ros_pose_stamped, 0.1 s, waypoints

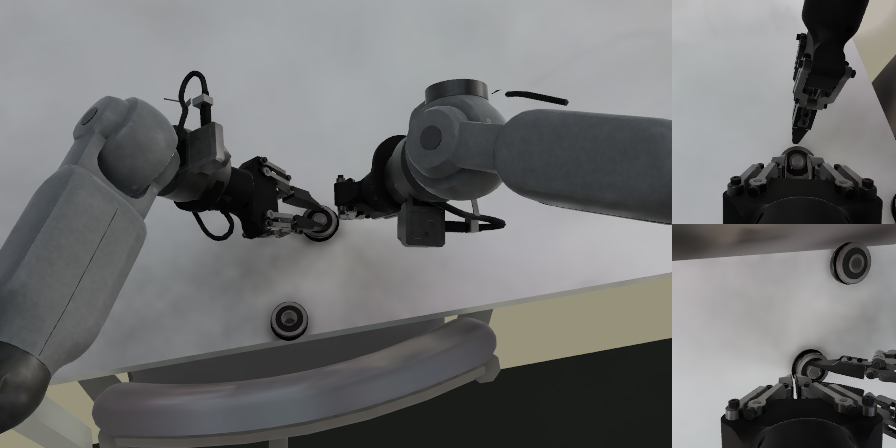R 547 -72 29, 23 29 -93, 7 95 31, 6. L 549 -41 30, -5 -67 -74, -100 8 0, 25. Camera 118 17 1083, 37 -7 -93, -18 -98 0
right_pose: {position: {x: 0.5471, y: -0.0718, z: 0.0292}, orientation: {x: 0.054, y: 0.981, z: 0.154, w: 0.106}}
right_gripper: {position: 0.0058}
left_pose: {position: {x: 0.5495, y: -0.0407, z: 0.0304}, orientation: {x: 0.634, y: -0.685, z: 0.245, w: 0.263}}
left_gripper: {position: 0.0248}

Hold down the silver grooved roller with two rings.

right_pose: {position: {x: 0.5458, y: -0.0693, z: 0.0232}, orientation: {x: 0.054, y: 0.981, z: 0.153, w: 0.105}}
right_gripper: {position: 0.0059}
left_pose: {position: {x: 0.5450, y: -0.0356, z: 0.0199}, orientation: {x: 0.635, y: -0.683, z: 0.247, w: 0.262}}
left_gripper: {position: 0.0250}
